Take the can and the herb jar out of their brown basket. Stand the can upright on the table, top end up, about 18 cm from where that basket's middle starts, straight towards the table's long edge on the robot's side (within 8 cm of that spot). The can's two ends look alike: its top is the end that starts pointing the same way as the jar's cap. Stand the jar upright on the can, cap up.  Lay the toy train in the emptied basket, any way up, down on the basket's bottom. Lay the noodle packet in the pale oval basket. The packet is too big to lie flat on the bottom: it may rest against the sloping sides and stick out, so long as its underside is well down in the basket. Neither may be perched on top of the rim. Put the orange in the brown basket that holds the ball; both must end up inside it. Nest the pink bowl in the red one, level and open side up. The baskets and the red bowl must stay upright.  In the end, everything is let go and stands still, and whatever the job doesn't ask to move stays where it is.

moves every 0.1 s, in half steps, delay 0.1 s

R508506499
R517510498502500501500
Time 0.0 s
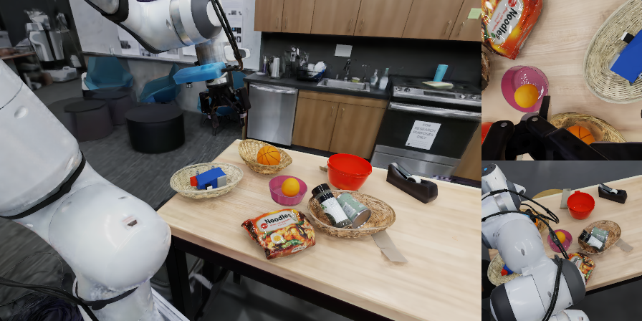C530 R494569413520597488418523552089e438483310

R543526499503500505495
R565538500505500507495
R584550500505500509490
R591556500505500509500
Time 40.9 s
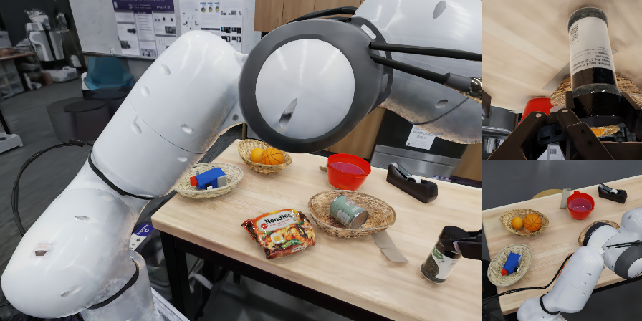C530 R608596338471570565408499460049e515517317

R501526493
R502520494
R504516495
R504512495
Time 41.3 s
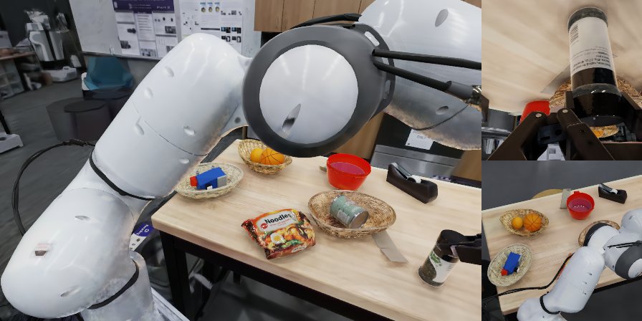C530 R608598338470570565408498460049e516518317

R504510495
R504510495497502497527
R504510495497502497527
R504510495497502497527
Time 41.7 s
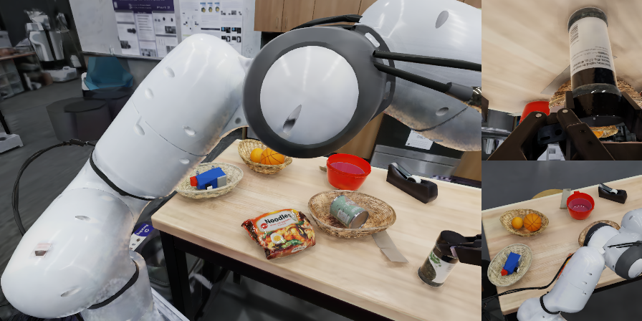C530 R608598338470570565408498460053e516518317

R503508497497502497518
R498508499498500499509
R496506499
R494504501
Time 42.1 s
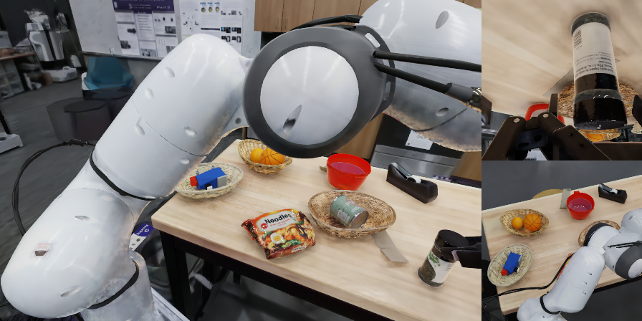C530 R609599338472571565408499461075e516518317

R494502501
hold
hold
R497496500
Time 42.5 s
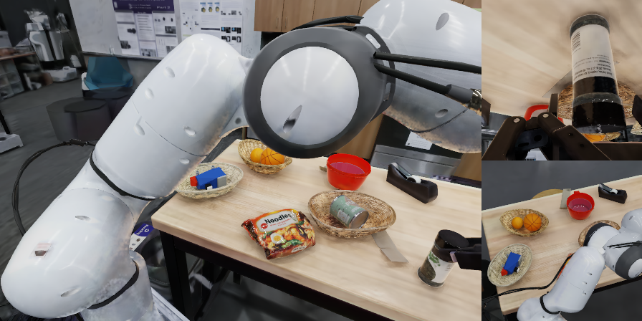C530 R608600338472571564408499461075e516518317

R499496502
R502486494
R505478488
R508450478496502499500
R513426469493502499500
R513392466484504497500
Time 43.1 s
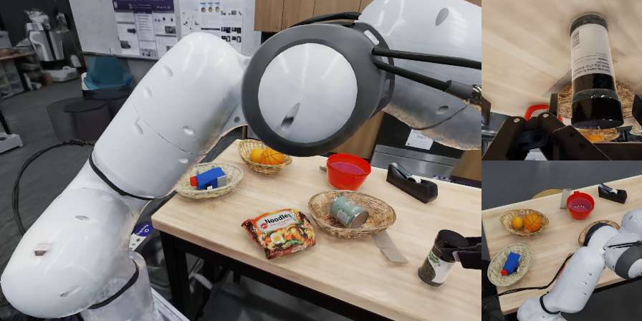C530 R609598336472572564408500460075e515517316

R510368469478506498500
R487374481470510498500
R465390495466512497500
R435436506463512498500
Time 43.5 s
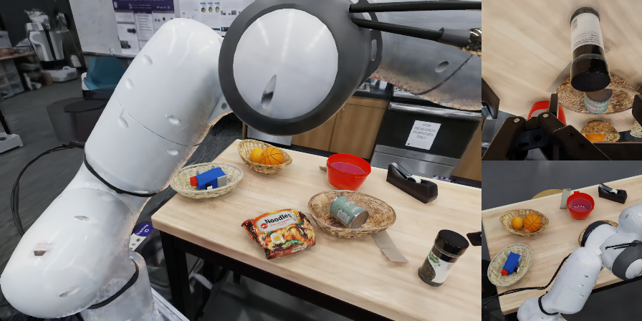C530 R611582332477580556407500462075e510511316

R415478515464514496500
R413506516473512498500
R403524513478514498495
R399534509480514496495
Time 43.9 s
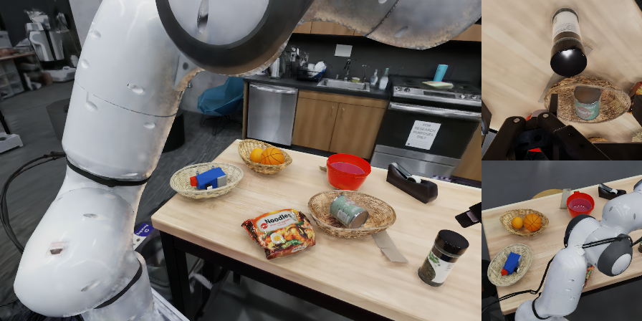C530 R603576333482589541407497464074e498499321

R394538505478516495500
R389536509478516495500
R386532512478516495500
R386530512477516494500
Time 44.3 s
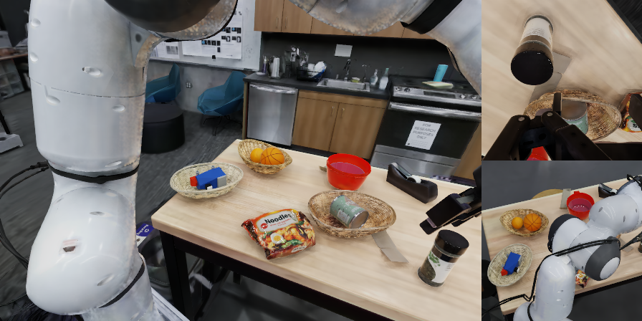C530 R590583334486594530405496468070e484490322

R389530511478516492500
R390530513478516492500
R393530512478516492500
R396530509478516492500
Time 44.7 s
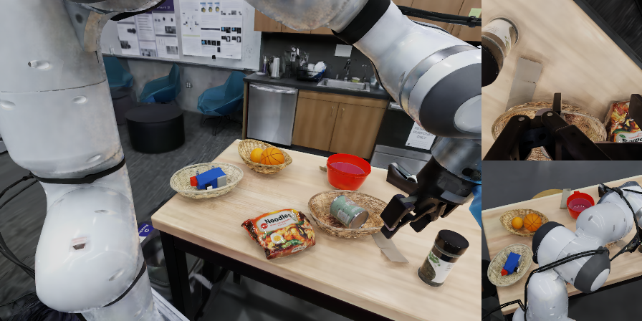C530 R575588336490598517404495471070e469485319

R399530509476516491500
R400530507478516489500
R400530507478516489494
R403530507478516489494
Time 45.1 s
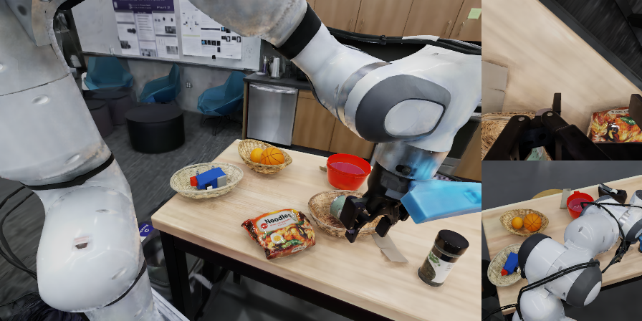C530 R561594337494600504403495474069e456483315

R404530506478518489500
R407532505478518489500
R414532503478518489500
R425528500481516489500
